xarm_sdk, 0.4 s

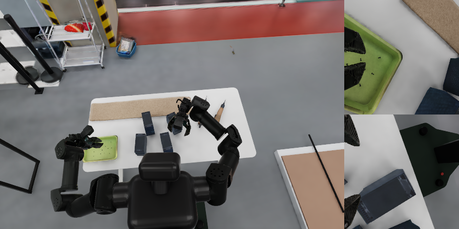R 412 -99 145, -31 17 -93, 35 93 5, 83. L 420 422 78, 30 -43 -85, -84 -55 -1, 17. Camera -157 -48 1408, 50 -2 -87, -6 -100 -2
right.set_servo_cartesian([411.8, -99.3, 145.1, 176.7, -20.5, 160.5])
right.set_gripper_position(748)
left.set_servo_cartesian([420.4, 422.3, 77.6, -179.1, -31.4, -57.2])
left.set_gripper_position(156)

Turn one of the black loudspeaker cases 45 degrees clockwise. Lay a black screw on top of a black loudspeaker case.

right.set_servo_cartesian([412.7, -49.4, 152.7, 178.7, -16.7, 176.5])
left.set_servo_cartesian([403.3, 437.0, 73.1, -179.6, -28.4, -58.8])
